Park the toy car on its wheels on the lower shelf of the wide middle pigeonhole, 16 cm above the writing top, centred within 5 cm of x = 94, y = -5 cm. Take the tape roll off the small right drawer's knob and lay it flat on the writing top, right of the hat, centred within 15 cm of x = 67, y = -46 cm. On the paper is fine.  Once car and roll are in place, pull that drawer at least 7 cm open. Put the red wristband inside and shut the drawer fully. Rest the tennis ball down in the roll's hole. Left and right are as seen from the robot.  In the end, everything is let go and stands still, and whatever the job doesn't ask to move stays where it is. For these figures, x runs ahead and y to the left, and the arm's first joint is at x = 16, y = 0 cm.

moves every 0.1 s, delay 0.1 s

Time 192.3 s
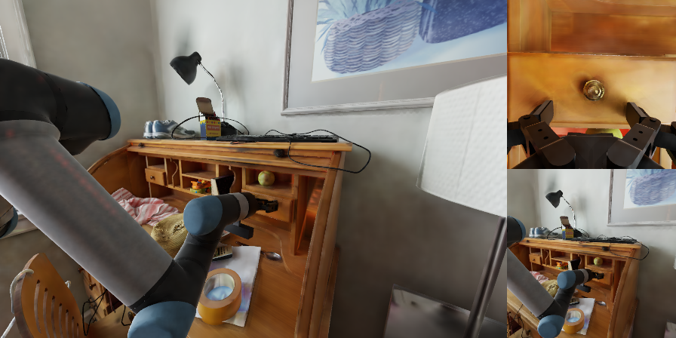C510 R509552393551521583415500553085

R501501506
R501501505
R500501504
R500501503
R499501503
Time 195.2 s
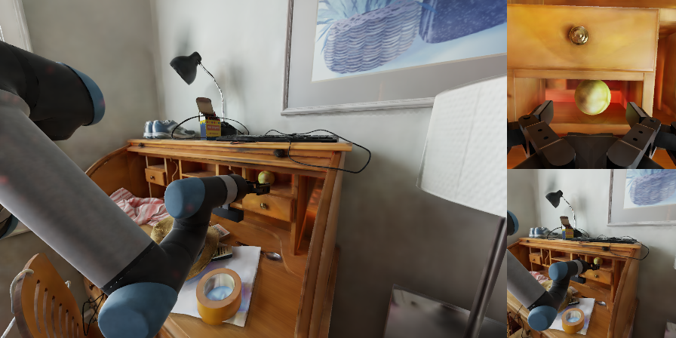C510 R502536391552514584415500553085

hold
hold
hold
R500502501
R500502501
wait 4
R503501507
R505501512
R508502517
R509502520
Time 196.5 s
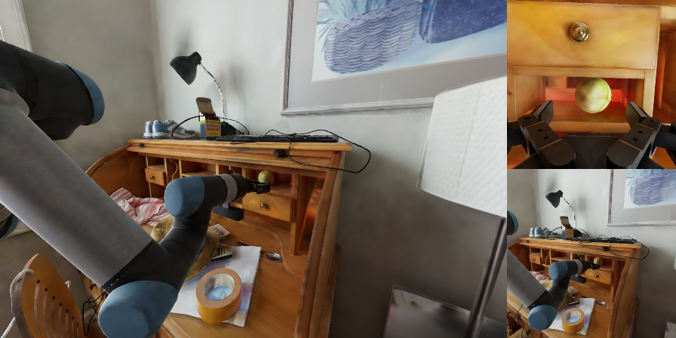C510 R502535391552514584415500553085

R510502522
R511502523
R509502519
R510502519
R510502519
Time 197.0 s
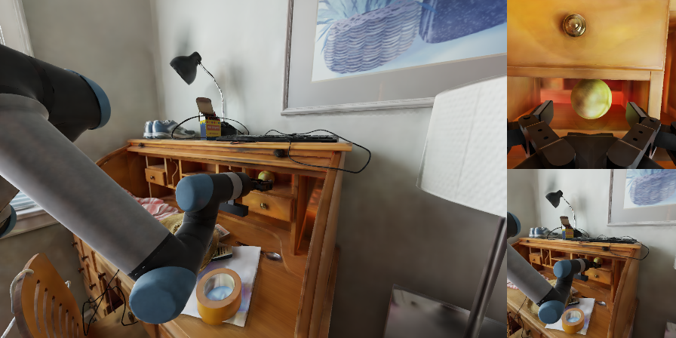C510 R505535397552514584415500553085

R511501520
R512501521
R513501521
R513502522
R510502517
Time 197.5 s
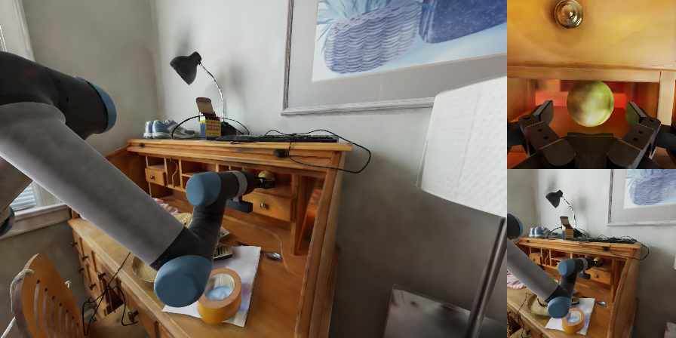C510 R508535403552514584415500553085

R509502515
R508502513
R506501510
R505501508
R503501506500500501487
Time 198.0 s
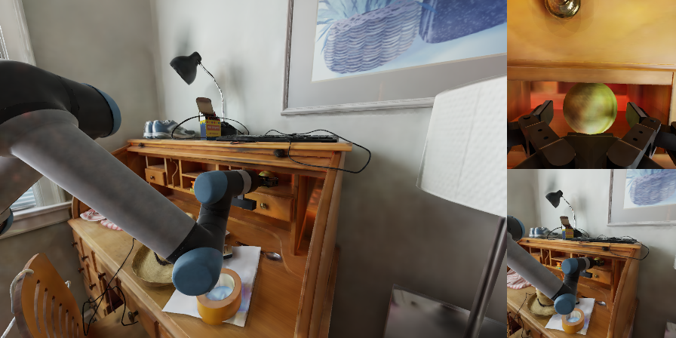C510 R511535407552514584415500553085

R502502504500500501487
R501502502500500500487
R501502501
R501502501
hold
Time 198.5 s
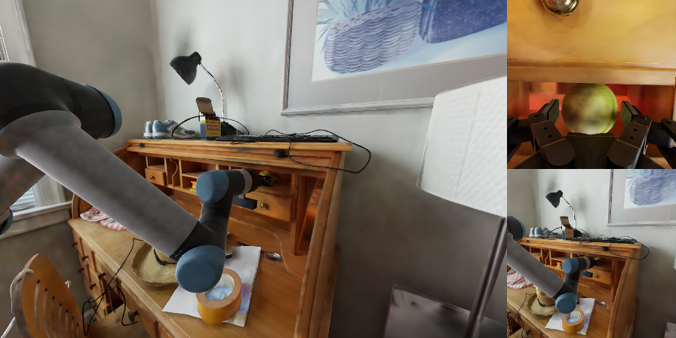C510 R511535408552514584415500553072

hold
hold
hold
hold
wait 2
R500499500500500501460
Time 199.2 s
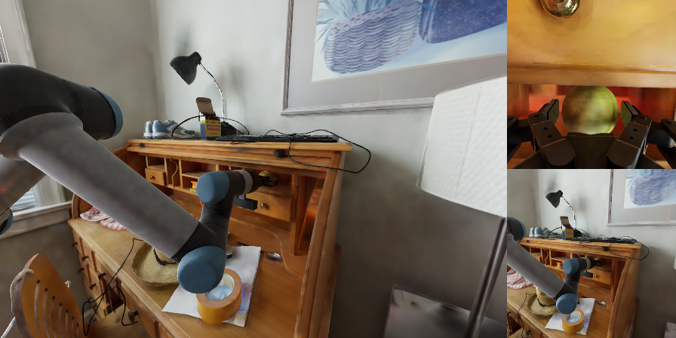C510 R512536409552514584415500553072

R500499500500500501460
R500499500500500501460
hold
R499499500500500500460
R499498500500500500460
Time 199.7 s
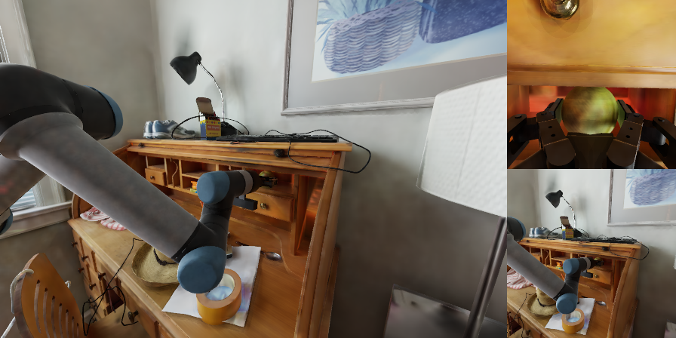C510 R512536409552514584415499553060

R499498500500500500460
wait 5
R500498500
R499498498
R498499495
R497499493
R496500491
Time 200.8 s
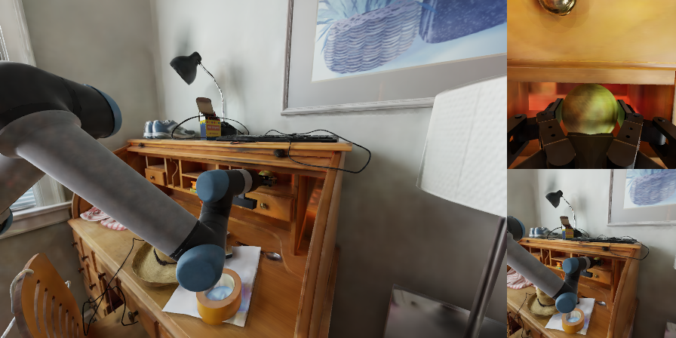C510 R511535409552514584415499553060

R495500490
R495500489
R495500489
R496500490
R496500490
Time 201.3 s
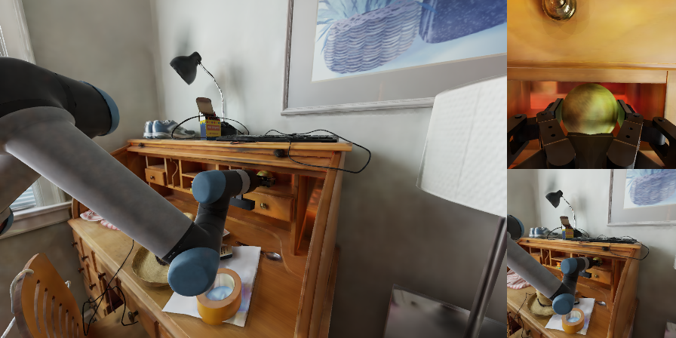C510 R509535406552514584415499553060

R496500489
R496500489
R496500489
R496500489
R496500489
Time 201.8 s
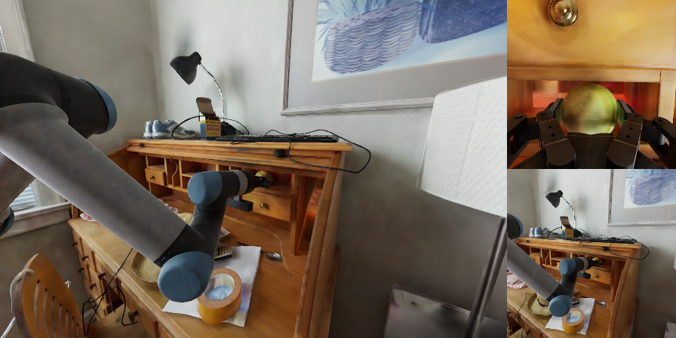C510 R508535404552514584415499553060

R496500489
R495500489
R493500486
R492500483
R491500481
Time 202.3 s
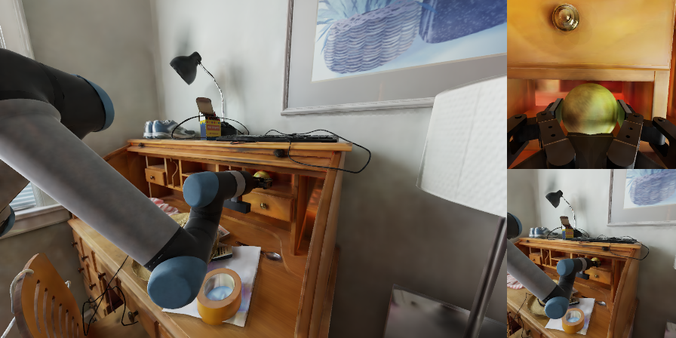C510 R506535401552514584415499553060

R493500484
R493500484
R493500484
R493500484
R493500485
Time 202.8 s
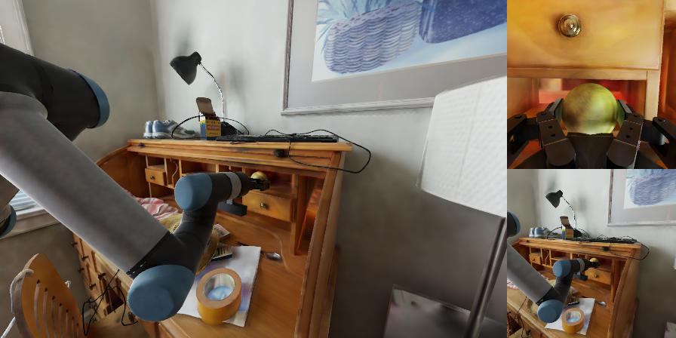C510 R504535397552514584415499553060

R493500485
R494500486
R494500487
R495500488
R496500489
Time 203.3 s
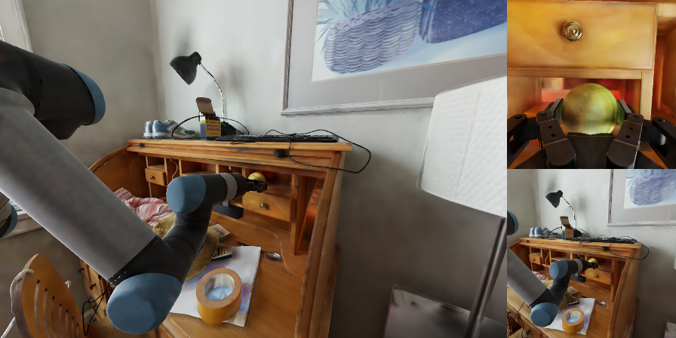C510 R501535393552514584415499553060

R496500490
R497500491
R497500492
R497500492
R498500493
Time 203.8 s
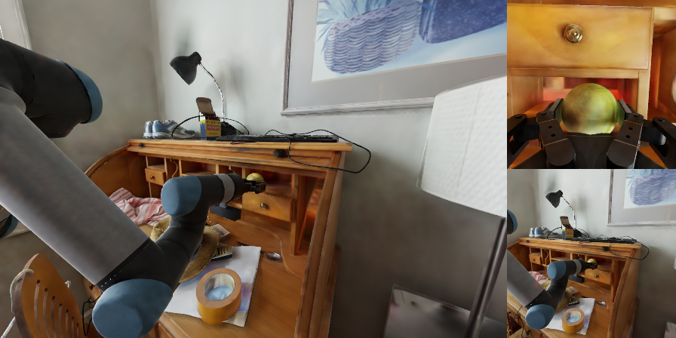C510 R500535391552514584415499553060

R498500493
R498500494
R498500494
R498500494
R499500494
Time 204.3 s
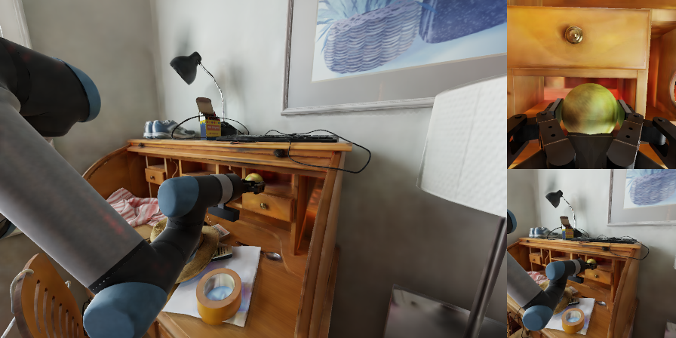C510 R499535390552514584415499553060

R499500494
R499500494
R499500494
R498500494
R498501494
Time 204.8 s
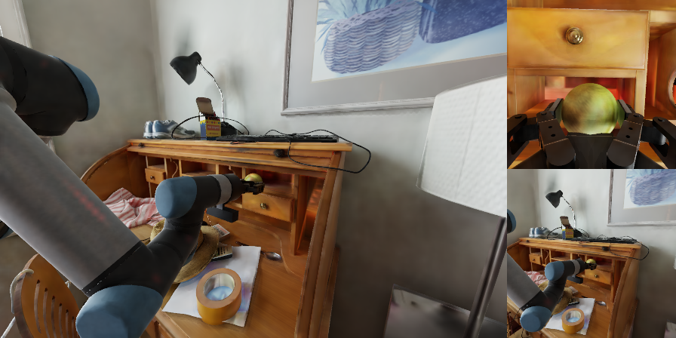C510 R499535389552514584415499553060

R499501495
R500501495
R500500496
R500500497
R500500497
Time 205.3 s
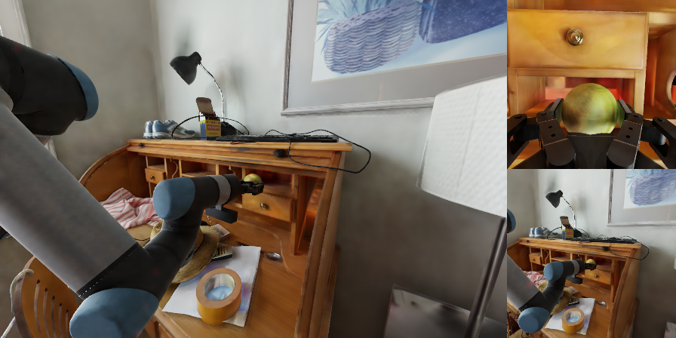C510 R498535388552514584415499553060

R501500497
R501500498
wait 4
R501501500
R505503498498501501490
R511506496497503503490
R518510493494506505490
R524515489491509508490
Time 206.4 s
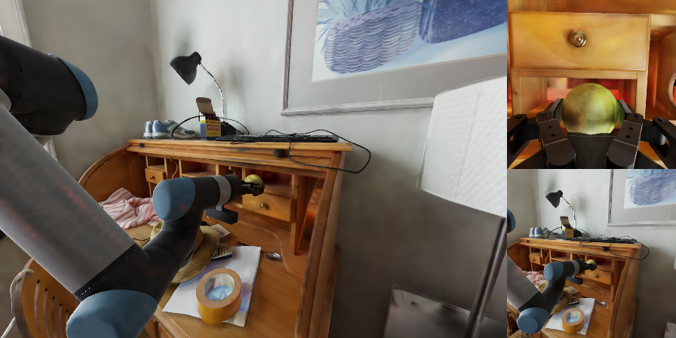C510 R499536387553516584415499553060

R527521485488511510490
R529527482485512513490
R527535478481512515490
R523543475478512518490
R516550471474511520490
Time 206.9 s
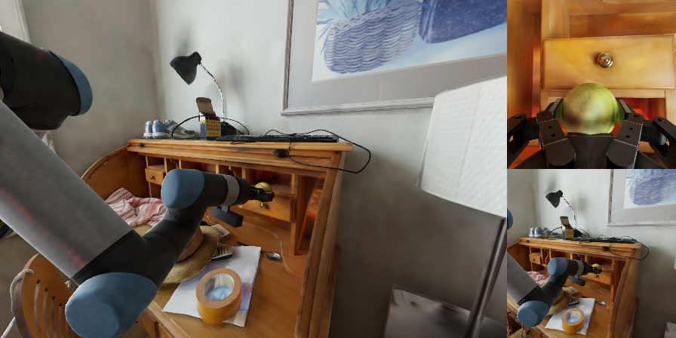C510 R508543382559532574422498563060

R507555467471510522490
R496558463468507523490
R484560460466504525490
R471559457465501526490
R460557456465498527490
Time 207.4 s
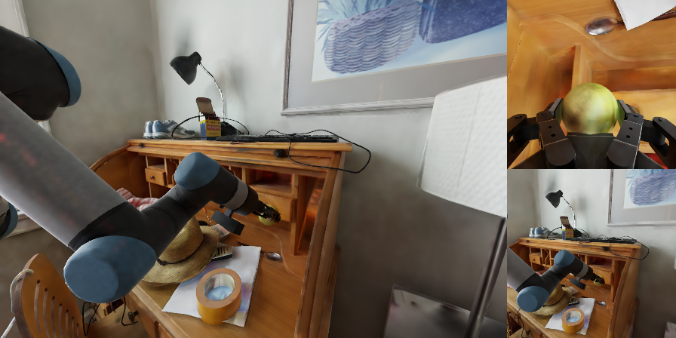C510 R511557372556561556429501570060

R450552454465495528490
R442546454466492528490
R437538455468490527490
R435530456470488527490
R436522459473487525490
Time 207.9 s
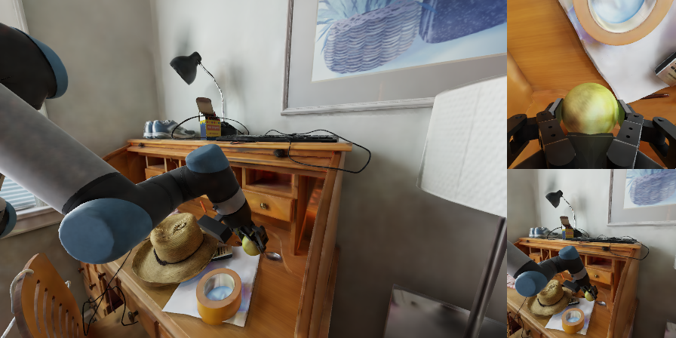C510 R499573358534589530426505567060

R439516463477487523490
R446510468481488520490
R455506475485490516490
R466503482489493512490
R477501489493495508490
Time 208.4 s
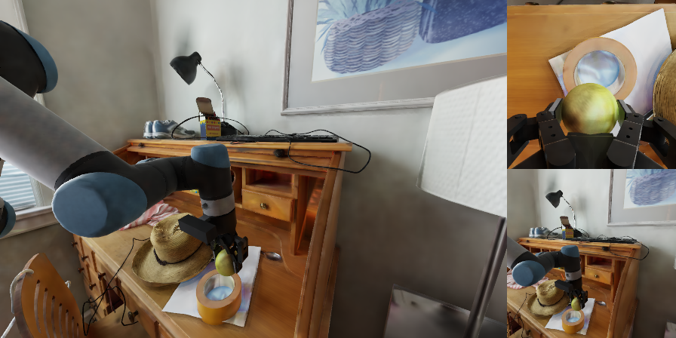C510 R481579346507599508417502555060

R486501495496497505490
R491500498497498503490
R495500500
R497500501
R498499501
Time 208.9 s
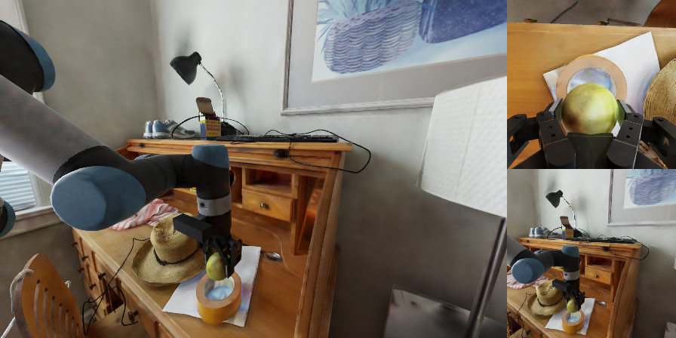C510 R476579344502600503415500553060

R499499502
hold
hold
hold
hold
